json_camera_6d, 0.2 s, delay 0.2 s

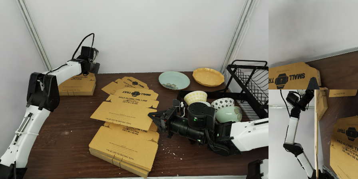R 64 96 604, -79 -21 57, 19 80 57, 2. L -264 -143 1033, -8 -11 99, 95 30 11, 0. Camera 654, -2 -76 -65
{"right": {"position": [0.064, 0.096, 0.604], "rotation": [0.580, -0.560, 0.592, 0.195, 0.801, 0.566], "gripper": 0.002}, "left": {"position": [-0.264, -0.143, 1.033], "rotation": [0.304, -0.949, -0.082, 0.950, 0.296, 0.105], "gripper": 0.000}}

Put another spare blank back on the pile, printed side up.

{"right": {"position": [0.069, 0.159, 0.579], "rotation": [0.534, -0.584, 0.611, 0.230, 0.796, 0.560], "gripper": 0.000}, "left": {"position": [-0.264, -0.143, 1.033], "rotation": [0.304, -0.949, -0.082, 0.950, 0.295, 0.105], "gripper": 0.000}}
